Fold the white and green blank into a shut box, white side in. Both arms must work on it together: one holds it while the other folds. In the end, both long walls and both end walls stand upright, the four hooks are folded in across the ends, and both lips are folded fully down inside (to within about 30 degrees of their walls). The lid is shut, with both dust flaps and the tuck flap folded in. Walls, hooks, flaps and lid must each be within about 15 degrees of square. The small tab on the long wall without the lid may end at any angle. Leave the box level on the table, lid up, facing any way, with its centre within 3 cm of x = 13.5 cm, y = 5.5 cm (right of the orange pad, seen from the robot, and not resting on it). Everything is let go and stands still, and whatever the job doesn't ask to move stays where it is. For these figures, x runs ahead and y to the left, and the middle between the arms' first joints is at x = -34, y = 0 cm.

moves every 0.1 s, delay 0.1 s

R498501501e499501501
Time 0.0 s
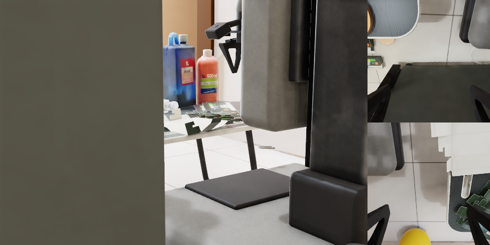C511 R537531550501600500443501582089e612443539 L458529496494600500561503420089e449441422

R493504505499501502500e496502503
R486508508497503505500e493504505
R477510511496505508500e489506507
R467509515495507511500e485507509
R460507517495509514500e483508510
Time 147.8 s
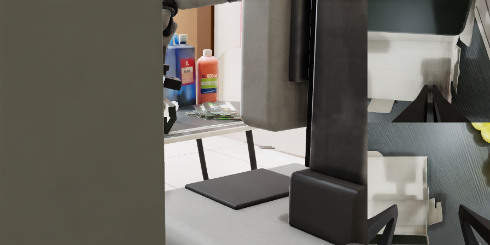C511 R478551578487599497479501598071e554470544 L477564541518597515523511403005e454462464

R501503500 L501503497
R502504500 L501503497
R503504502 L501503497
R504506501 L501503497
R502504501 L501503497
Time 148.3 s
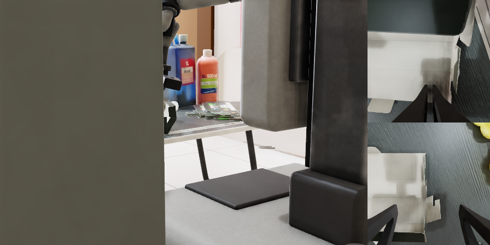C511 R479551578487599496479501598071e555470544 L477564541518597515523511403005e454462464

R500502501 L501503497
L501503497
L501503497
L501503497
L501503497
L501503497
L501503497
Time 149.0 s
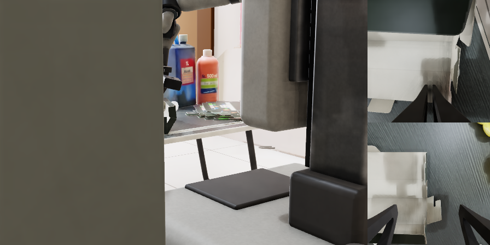C511 R479552578487599496479501598071e556471544 L477564541518597515523511403005e454462464

L501503497
R504502501500500502488 L501503497
R509504502500500503488 L501503497
R516508502498501504494 L501503497
R519508505498501505500 L501503497
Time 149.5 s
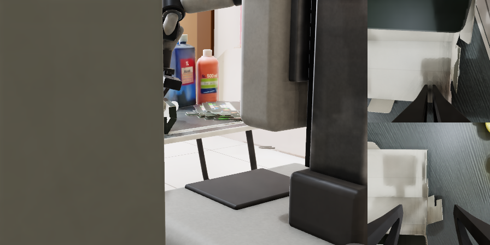C511 R481553578484599496478500597059e559472545 L477564541518597516523511403005e454462464

R520509505499501503500 L501503497
R520511505499501502500 L501503497
R514512503500501504500 L501503497
R510511502501501505500 L501503497
R508508500 L501503497
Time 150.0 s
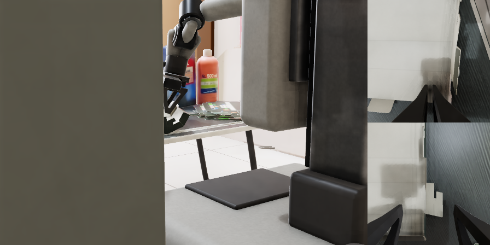C511 R489558581477597496478499598059e569475546 L477564541518597516523511403005e454462464

R503507499499500503500 L501503497
R497505500499500505500 L501503497
R497506499498500506500 L501503497
R499506499498500504500 L501503497
R500504500 L501503497
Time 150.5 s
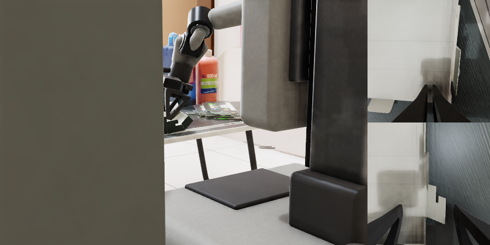C511 R489562580470595494478499597059e573479546 L477564541518597516523511403005e454462464

R498502500499500502500 L501503497
R498502501 L501503497
R499503501500501502500 L501503497
R499504501 L501503497
R498503499499500502500 L501503497
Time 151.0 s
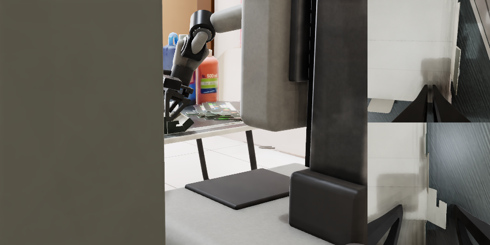C511 R488563580467594494478499597059e574480545 L477564541518597516523511403005e454462464

R500503499 L501503497
R501503499 L501503497
R501503499 L501503497
R502503499 L501503497
R502503499 L501503497
R502502499 L501503497
R502502499 L501503497
R502502499 L501503497
R501502499 L501503497
R501502499 L501492499
R501502499 L501481501
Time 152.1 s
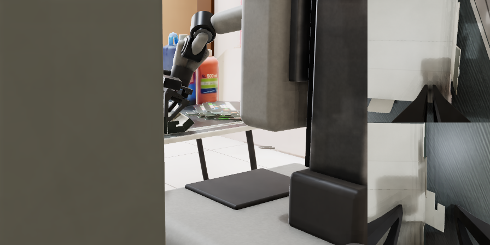C511 R488563580465594494478498597059e574481545 L477564541518597516522511403005e454461464

R502502500 L513469504495500503500
R502501500 L518462507491500507500
L532471506491501507523
L538484503492502505523
L533495495492501504513
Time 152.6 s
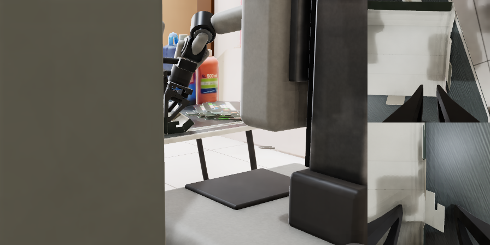C511 R488563580465594493478499597059e574481545 L486553543510599505523503403021e457455470

L519496496495501502500
L514499499496501502500
L511503497494500502500
L514505496494500502500
L508502497497500501500
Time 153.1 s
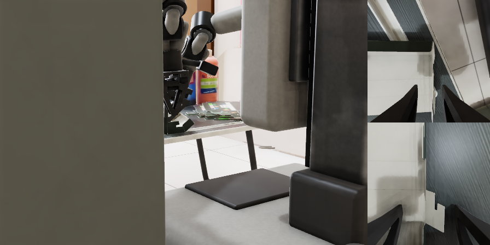C511 R487563580465594493478499597059e574481545 L495554542506600496522495402027e461456477

L504505497
L501507498
L501507498
L502506499
L500505500
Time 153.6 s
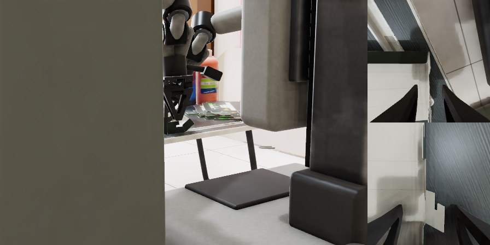C511 R487563580465594493478499597059e574481545 L497557540506600493522492403027e463458479

L499505500
L501505500
L501504501
L501501502
L500499502
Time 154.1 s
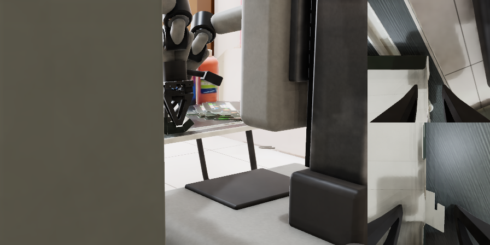C511 R487563580465594493478499597059e574481545 L497559540506600492522491403027e464460479

L499499502
L499499502
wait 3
L499502502499500500500
L498505503497500499500
L498504501
L501502498
L502500498499500499478
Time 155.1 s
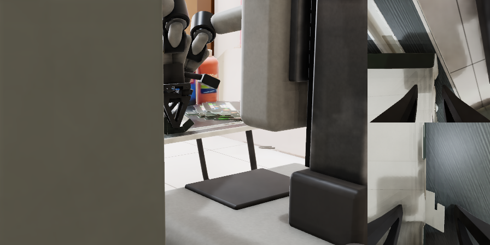C511 R487563580465594493478499597059e574481545 L496561541505599491522490403027e464460480

L502500499499500499478
L502500499499500499491
hold
hold
hold
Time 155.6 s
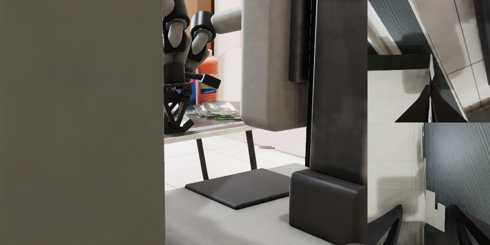C511 R487563580465593493478499598059e574481545 L496561541506599490522489403002e464461480

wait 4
L500499500500500500533
L500499500500500500533
L499500499500500501520
L498501499
hold
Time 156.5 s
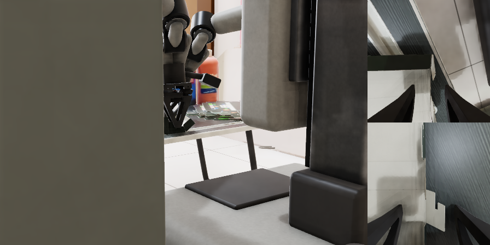C511 R487563580465593493478499598059e574481545 L497561541507599491522489403034e464460480

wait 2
L498494499
L496488499
L484484497502499492500
L469485493503497485500
L457491489503495483500
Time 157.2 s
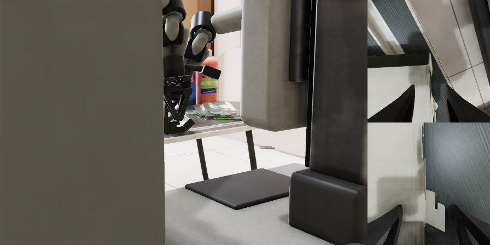C511 R487563580465593493478499598059e574481545 L496556541514599494519491402034e462458477

L460497487502495483500
L477502490500497489500
L482507490500497489500
L485506493501498487500
L483506492501497488500
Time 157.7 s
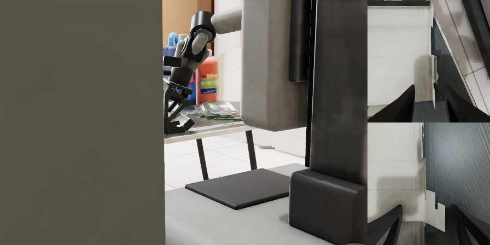C511 R487563580465593493478499598059e574481545 L482554539537593500520492402034e453458464

L485507491499497493500
L493506495500498492500
L495505497501498490500
L494507496501498490500
L494507494500498492500
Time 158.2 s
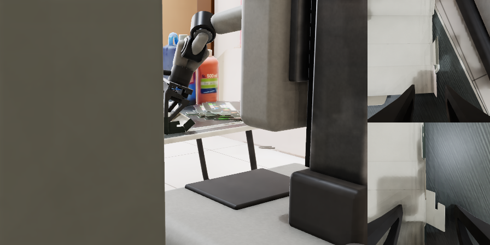C511 R487563580465593493478499598059e574481545 L477556538551586503521491403034e452463460

L495505495500498494500
L497505497500499496500
L499506498500499497500
L500507498
L501505498499500498500
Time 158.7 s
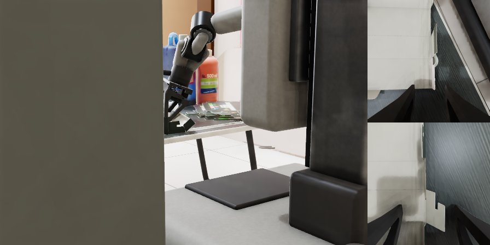C511 R487563580465593493478499598059e574481545 L475559536556582505522491403034e452467459

L501502500
hold
hold
hold
hold
L502505499500499499500
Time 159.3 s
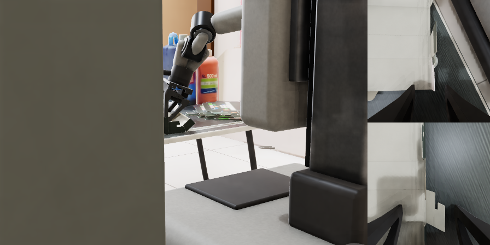C511 R487563580465593493478499598059e574481545 L475560536558582504522490403034e452468460

L503509498500498499500
L502507498
L501503500
L499501502501499501467
L499500502501499501466
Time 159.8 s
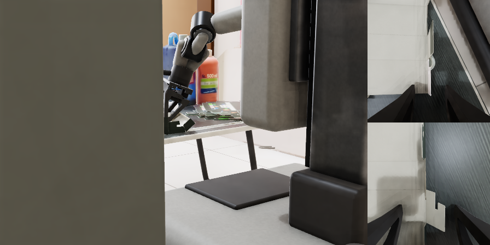C511 R487563580465593493478499598059e574481545 L476562535559581504523489403027e453469459

L499500501501499501481
hold
hold
hold
hold
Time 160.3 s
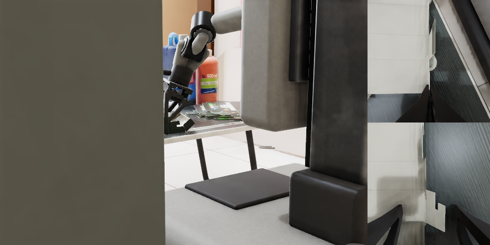C511 R488563580465594493478499598059e574481545 L476562536558581505523489403001e453469459

hold
L500498501498500507500
L501495501497500515500
L501494501496501519500
L501493502496501518500
L503493502496501518500
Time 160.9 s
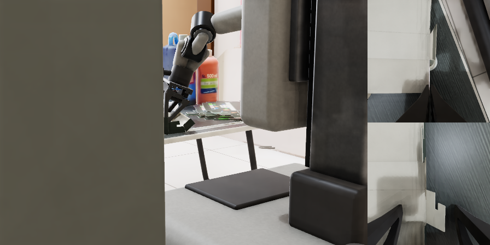C511 R488563580465594493478499598059e574481545 L476561536542591501526489404001e453463461

L503494501497501519500
L503494502497501519500
L504494502496501518500
L505495502496501517500
L505495502496501518500
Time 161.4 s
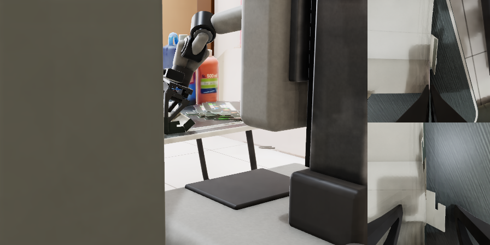C511 R488563580465594493478499598059e574481545 L478558536511599494529491405001e457457469

L506495502496501518500
L507496502496501518500
L507496503495501518500
L507496503495501518500
L505498503497501510500
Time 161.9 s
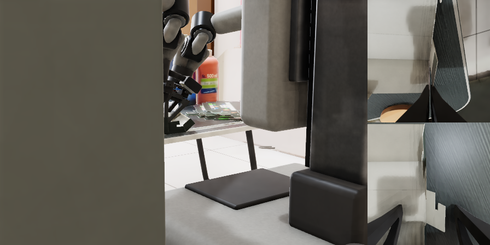C511 R488563580465594493478499598059e574481545 L480557537479597487532494405001e465455481

L504499502
L502500501500501500522
L501500500500501500522
L501499500500500499516
hold
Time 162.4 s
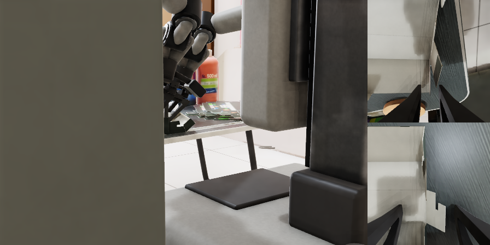C511 R488563580465594493478499598059e574481545 L481556537472595485532494405021e469455484

hold
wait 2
L500492499502505494500
L499485499504509489500
L494480503508504486500
L495481505509499484500
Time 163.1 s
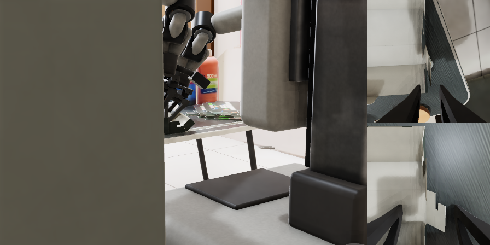C511 R488563580465594493478499598059e574481545 L483553537483598491522495403021e464452480

L501490516508498483500
L504499526506498483500
L504514521505498484500
L506525508504499485500
L502530498502499491488
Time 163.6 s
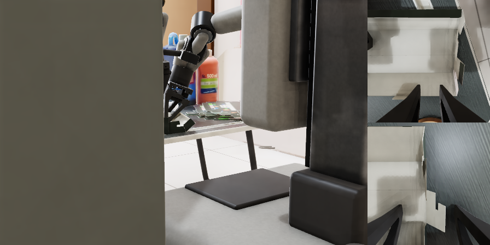C511 R488563580465594493478499598059e574481545 L485550548512599505521503402021e458454472

L498526496500498497488
L499518500500499500494
L500512502
L503510502
L502509501
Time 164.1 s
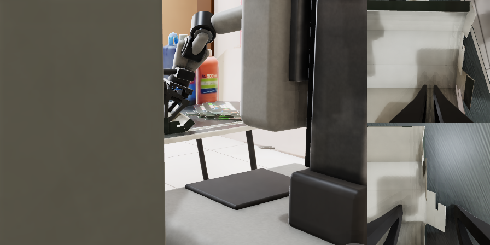C511 R488563580465594493478499598059e574481545 L485560547517598505524501403008e458462472

L500509501
L500507501
L501506501
L501506501
L501507501
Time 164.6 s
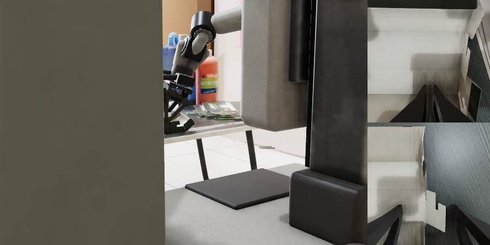C511 R488563580465594493478499598059e574481545 L485563546517598505524501403008e459464472

L501507501
L501505501
L501505500
L501505500
L501504500
L500504499
L500504499
L500504499
L500505499
R500498499498500503500 L500504499
R500495498495499505500 L501504499
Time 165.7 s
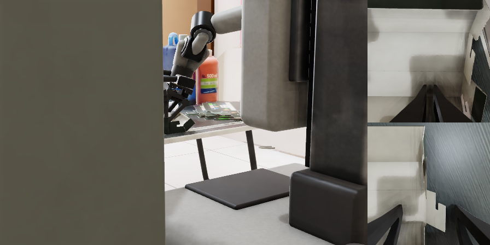C511 R488563580465593493478499598059e575481545 L485564547517598506523502403008e459464473

R501495499496500509486 L500504499
R500493500498500512486 L501505499
R500493501502500512479 L500504499
R500493502505500511487 L500504499
R499495501506500508477 L500504499
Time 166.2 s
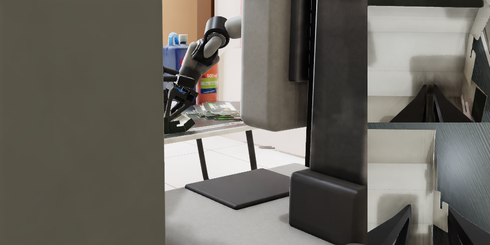C511 R488562578451587489476499597035e582483544 L485564547517598506523502403008e459464473

R500497503506501504485 L500504499
R499496504504501502476 L500504499
R497494503502500502485 L500504499
R497495500500499501495 L500504499
R497496499 L500504498
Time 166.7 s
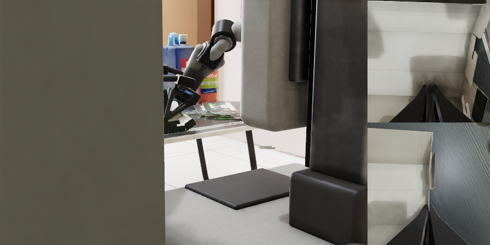C511 R489562580447585496478491597002e585484543 L485564548517598506523502403008e459465473

R497496499 L499503498
R497496499 L499504498
R497496499 L500504498
R497497499 L499503498
R497497499501499494499 L499504498
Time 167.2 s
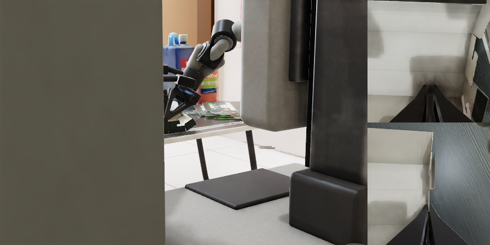C511 R489562580447584496478491597002e585484543 L485564548517598506523502403008e459465473

R497496499503499488499 L499504498
R495495497503500485499 L499504498
R494496497503500485499 L499504498
R494496498503500484499 L499504498
R493496498503500485499 L499504498
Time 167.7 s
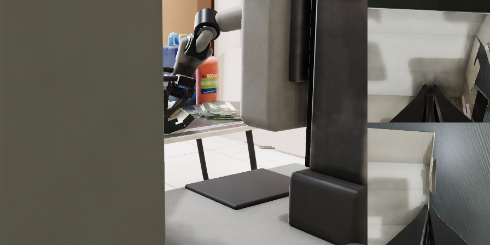C511 R488561580466594500476492597002e576480545 L485564548517598506523502403008e459465473

R494495499504500485499 L499503498
R493495499504500485499 L499504498
R494497498502500491499 L499504498
R495497498 L499503498
R497498500501500500521 L500504498
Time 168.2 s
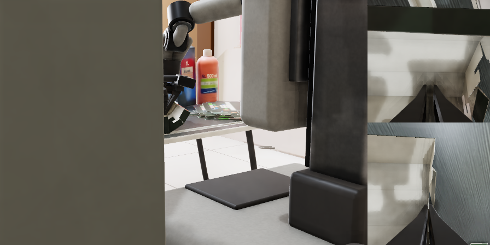C511 R487560580487599505474492596002e563475545 L485564548517598506523502403008e459465473

R498498499500500500521 L500504498
R498499499500500500515 L499504498
R501499503 L500503498
R501500503 L499504498
R500499502 L499504498
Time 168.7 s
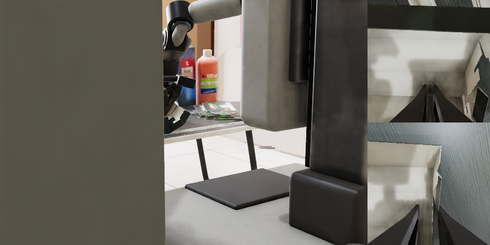C511 R486560578487599504473493596021e563474545 L485564548517598506523502403008e459465473

L500503498
R500487501499503501500 L499503497
R500476501497505501500 L499503497
R503468503495503506500 L500503498
R509468504493502509500 L500503498
R527482502493501510500 L499503498
R537493497493500510500 L500503498
